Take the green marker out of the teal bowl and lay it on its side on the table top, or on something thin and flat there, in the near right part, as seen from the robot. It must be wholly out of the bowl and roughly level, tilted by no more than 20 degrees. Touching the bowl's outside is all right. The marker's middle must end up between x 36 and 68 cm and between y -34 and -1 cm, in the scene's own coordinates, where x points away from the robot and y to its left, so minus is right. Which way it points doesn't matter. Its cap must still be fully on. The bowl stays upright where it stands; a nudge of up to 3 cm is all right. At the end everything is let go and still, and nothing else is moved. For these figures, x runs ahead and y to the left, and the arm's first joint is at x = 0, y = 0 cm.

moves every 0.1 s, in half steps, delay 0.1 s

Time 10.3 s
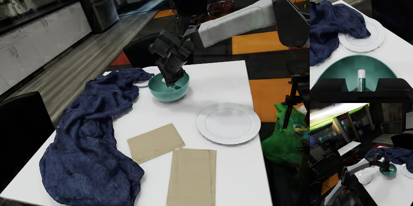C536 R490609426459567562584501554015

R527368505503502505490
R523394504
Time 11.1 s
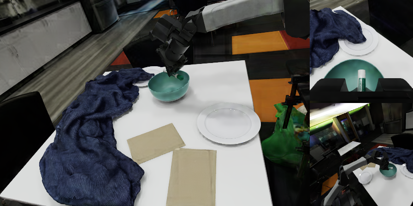C536 R493598426461568562584500554015

R496442502505500510490
R499464501503500505490
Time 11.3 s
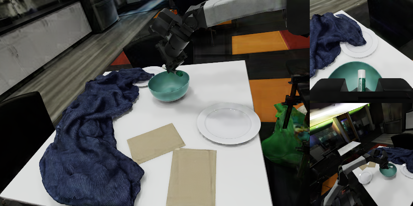C536 R493593426459566563584502554015

R499492501
R500514500
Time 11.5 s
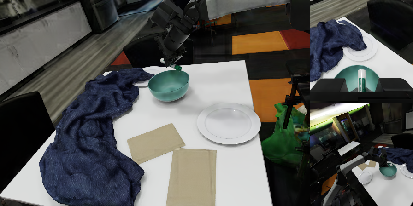C536 R493588426457564563584504554015

R501522501
R503526500
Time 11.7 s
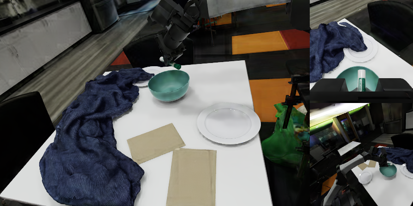C536 R492586427456564564584504554015

R503528500
R503526500
R503526500
R503524500
R501524501
R503524500
R501522501
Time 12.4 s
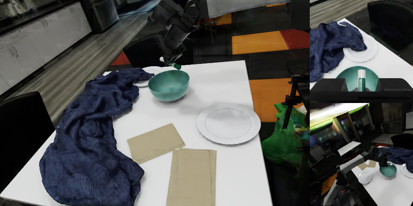C536 R493587427457564563584504554015

R501514501
R501508501
